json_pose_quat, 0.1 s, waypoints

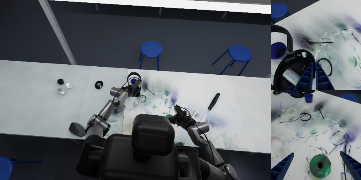R 381 -222 161, 59 45 -67, 61 -79 0, 100. L 578 37 122, 56 -49 -67, -63 -77 4, 6. Camera -90 28 1309, 49 3 -87, 10 -99 2
{"right": {"position": [0.381, -0.222, 0.161], "rotation": [0.130, -0.865, -0.295, -0.386], "gripper": 0.100}, "left": {"position": [0.578, 0.037, 0.122], "rotation": [0.155, 0.862, -0.299, 0.379], "gripper": 0.006}}

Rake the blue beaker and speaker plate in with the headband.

{"right": {"rotation": [0.131, -0.865, -0.292, -0.387], "gripper": 0.101}, "left": {"position": [0.579, 0.037, 0.086], "rotation": [0.156, 0.861, -0.301, 0.380], "gripper": 0.000}}
